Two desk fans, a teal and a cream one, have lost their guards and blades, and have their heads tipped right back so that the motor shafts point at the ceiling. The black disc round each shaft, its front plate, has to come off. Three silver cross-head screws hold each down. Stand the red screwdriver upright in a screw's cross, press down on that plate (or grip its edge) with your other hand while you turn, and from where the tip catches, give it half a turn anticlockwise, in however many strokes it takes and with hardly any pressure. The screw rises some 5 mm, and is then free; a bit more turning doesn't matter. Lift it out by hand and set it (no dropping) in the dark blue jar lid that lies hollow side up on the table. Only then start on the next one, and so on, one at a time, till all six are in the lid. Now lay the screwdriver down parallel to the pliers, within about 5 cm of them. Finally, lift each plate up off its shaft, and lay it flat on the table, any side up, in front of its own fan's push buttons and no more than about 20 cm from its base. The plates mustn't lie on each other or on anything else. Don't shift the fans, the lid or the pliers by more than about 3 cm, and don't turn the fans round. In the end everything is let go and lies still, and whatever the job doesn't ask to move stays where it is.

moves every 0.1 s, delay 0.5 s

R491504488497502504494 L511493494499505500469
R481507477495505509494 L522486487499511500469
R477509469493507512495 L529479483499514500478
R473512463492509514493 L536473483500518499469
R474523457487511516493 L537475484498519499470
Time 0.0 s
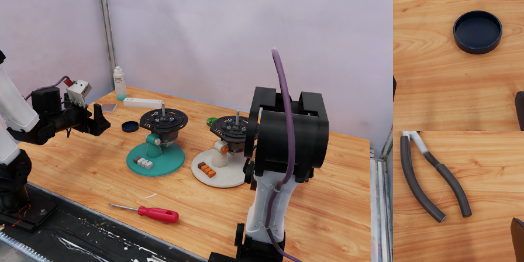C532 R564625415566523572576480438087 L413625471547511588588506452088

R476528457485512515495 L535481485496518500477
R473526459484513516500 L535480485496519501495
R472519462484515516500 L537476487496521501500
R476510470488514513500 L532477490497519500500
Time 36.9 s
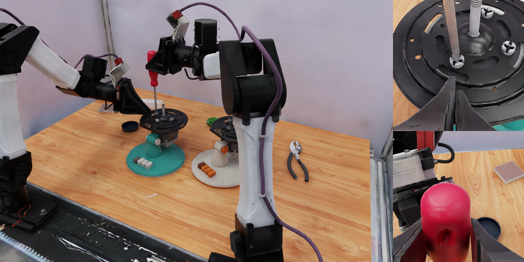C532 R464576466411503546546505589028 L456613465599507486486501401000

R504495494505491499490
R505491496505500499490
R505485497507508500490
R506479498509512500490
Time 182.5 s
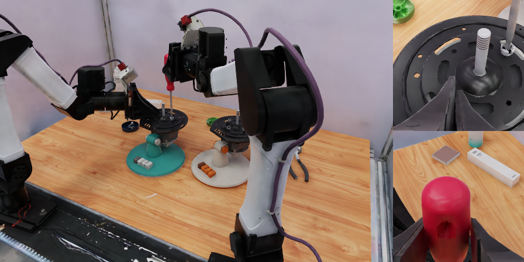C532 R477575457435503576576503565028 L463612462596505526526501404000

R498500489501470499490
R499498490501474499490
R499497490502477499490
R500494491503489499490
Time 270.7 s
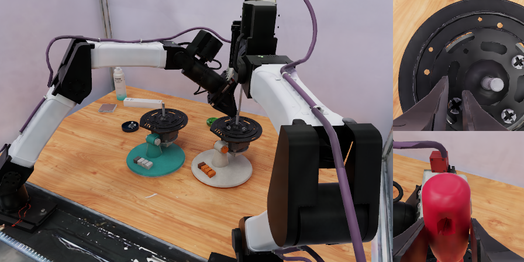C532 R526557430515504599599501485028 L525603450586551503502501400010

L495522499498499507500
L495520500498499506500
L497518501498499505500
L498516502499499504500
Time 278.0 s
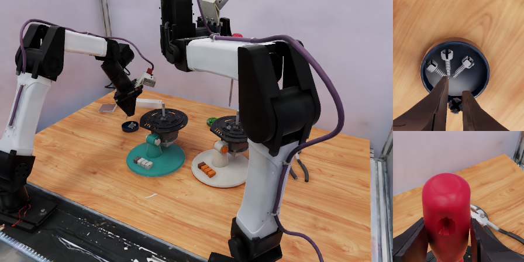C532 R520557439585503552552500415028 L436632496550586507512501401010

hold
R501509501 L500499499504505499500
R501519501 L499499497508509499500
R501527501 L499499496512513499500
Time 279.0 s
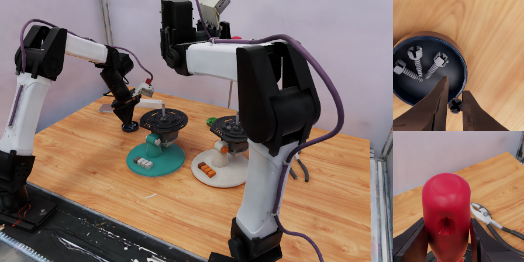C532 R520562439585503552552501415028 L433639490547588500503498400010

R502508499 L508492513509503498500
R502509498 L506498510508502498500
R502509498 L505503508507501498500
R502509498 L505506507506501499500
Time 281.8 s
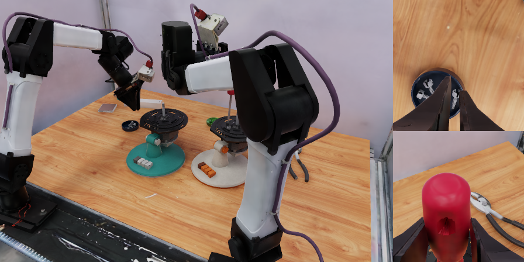C532 R520571439585503552552499415028 L446619486564577497482511402002

L549466473490508480500
L551470474489508480500
L550474477490507481500
L552474478491508480500
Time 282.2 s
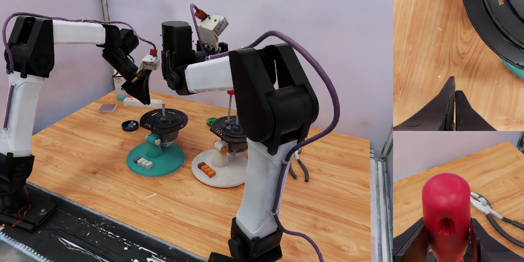C532 R520571439585503552552499415028 L457610481574566488477508403000

L553472479491508479500
L550471480492508479500
L551470480491508478500
L552469479491509478500
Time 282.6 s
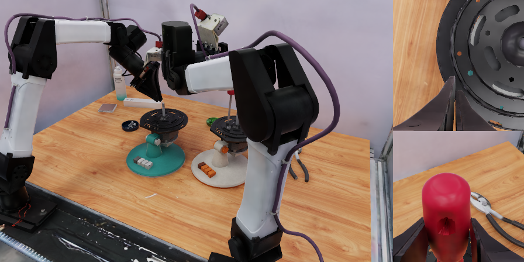C532 R520571439585503552552499415028 L468605473581554476471502404000

L549471479491509479500
L549478477491509481500
L549483476491509483500
L545485478493508485500
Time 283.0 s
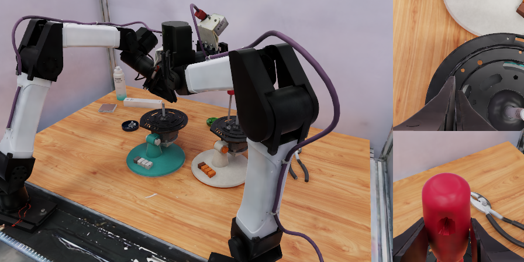C532 R520571439585503552552499415028 L480603468586540468465499406000

L545491478496506488500
L544497478498504492500
L543502479499502494500
L541509482501501497500
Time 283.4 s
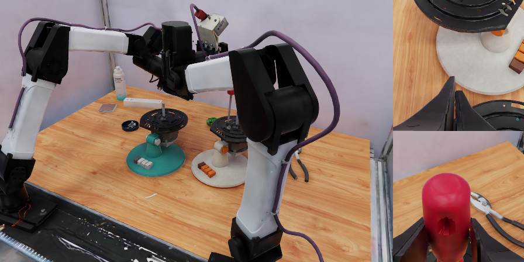C532 R520571439585503552552499415028 L493599463588524460460497409000

L535512488
L529512493503497499500
L523505498503497498500
L517501501504497497500
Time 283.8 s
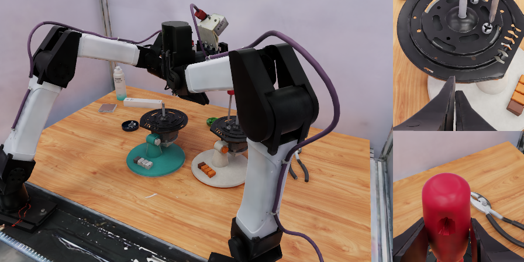C532 R520571439585503552552499415028 L505601456588517455455496411000

L513501502503498496500
L510502502503498496500
L508503500502499497500
L507504499
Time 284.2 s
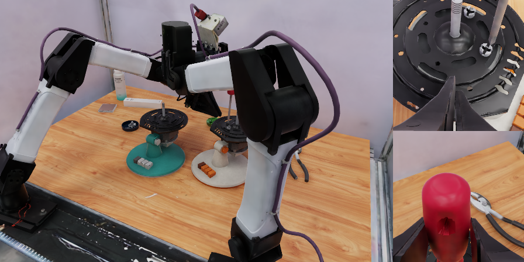C532 R520571439585503552552499415028 L512608451587519454455494411000

L507504499
L507505499
L506508498
L506509498
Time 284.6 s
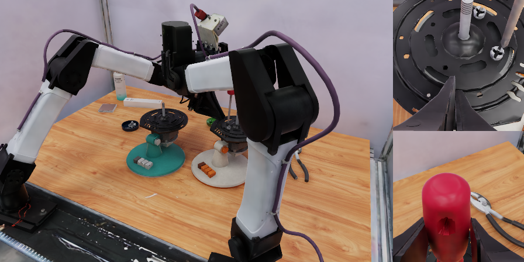C532 R520571439585503552552499415028 L514610452588518456456496410000

L505509497
L504509497
L504509497
L504510497
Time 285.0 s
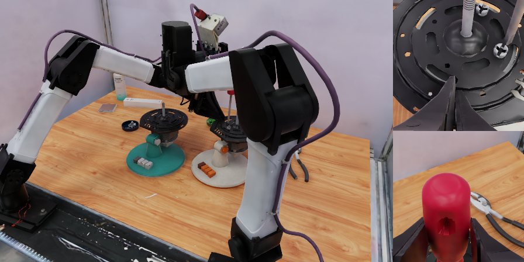C532 R520571439585503552552499415028 L514611452588517456456498410000

L504510497
L504509497
L503509497
L502509497
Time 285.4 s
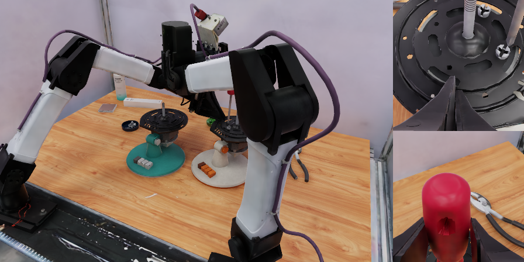C532 R520571439585503552552500415028 L515611453588516456455500410000

L502509497
L502509496
R501501500 L501507498
R502501500 L500504499500500501500
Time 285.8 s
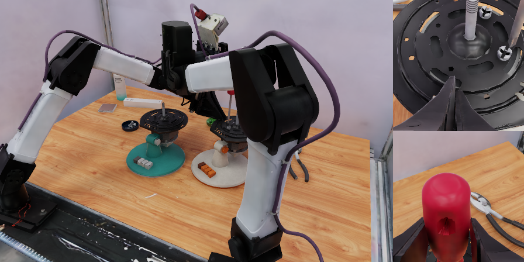C532 R520571439585503552552500415028 L515611453589516456456500410000

R502502501500501500490 L499501500
R502502501 L499501500
R501504501
R501505502499501499490
R500505502
R500505502
R500506502
R500507502
R500507502
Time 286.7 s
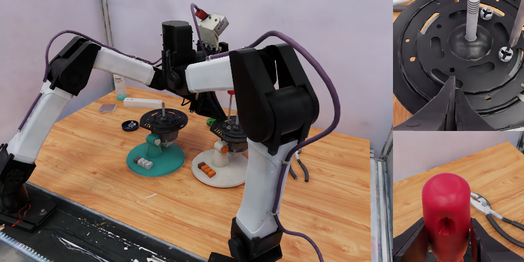C532 R520571439585503552552500415028 L515611453589515456456500410000

R500507502
R500506502
R500505502
R499505502
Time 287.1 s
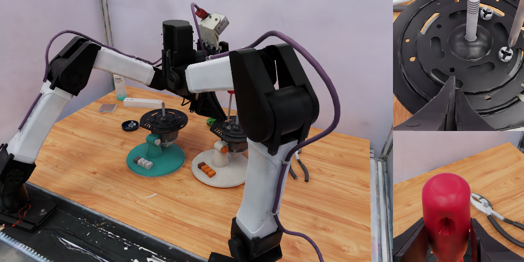C532 R520570439585503552552501415028 L515611453589515456456500410000

R499503501
hold
hold
hold
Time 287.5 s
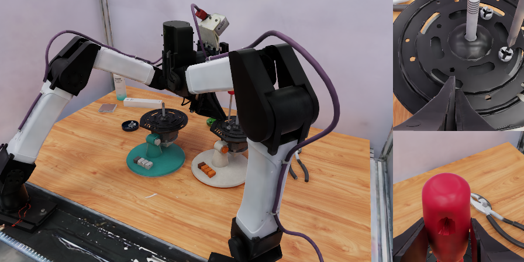C532 R521571439585502552552500415028 L515611453589516456456500410000

hold
R500500500
hold
R500501500
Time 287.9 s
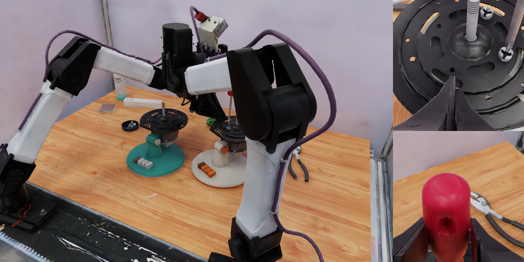C532 R520572439586503552552499414028 L515611453589516456456500410000

R500502501
R500503501499500500490
R499503501
R499504502
R499504502
R499504502499500499490
R499503502
R499504502498500499490
R498506503
R499505503
R499503502
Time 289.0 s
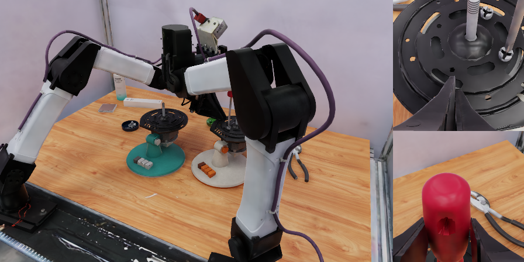C532 R520573440586503552552498415028 L515611453589516456456500410000

R499502502
R499502502
R499502502
R499502502
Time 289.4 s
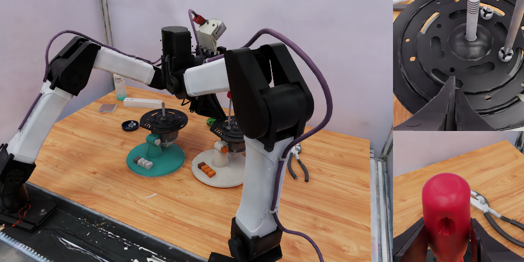C532 R520574440586503552552496415028 L515611453589516456456500410000

R499502502
R499502502
R499502502
R499502501
R499502501
R499502501
R499502501
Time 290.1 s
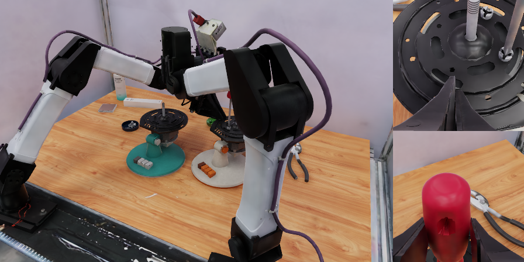C532 R520574440586503552552496414028 L515611453589516456456500410000

R499502501
hold
hold
R500503501499498499490
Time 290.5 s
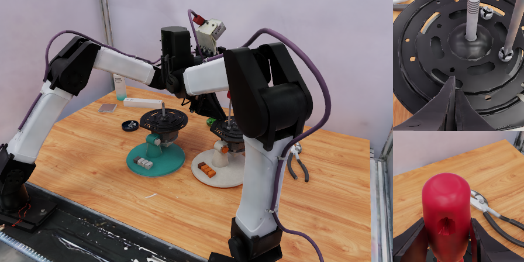C532 R520574440586503551551496414028 L515611453589516456456500410000

R500505501498496499490
R499507501497489499490
R499508501496483499490
R498509501496476499490
R498510502496472500490
R497508501496470500490
R496509501495469500490
R495510501495468499490
R494511501494468499490
R493511500494468498490
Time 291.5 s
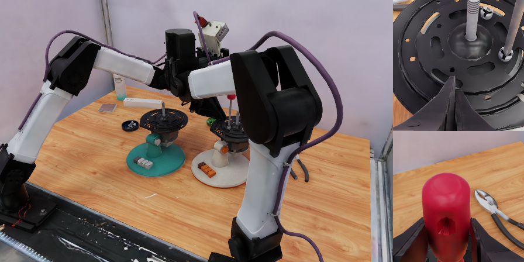C532 R521575440577504564564496423028 L515611453589516456456500410000

R492512499494468498490
R492513498494467498490
R491513497495467498490
R490514496495467498490
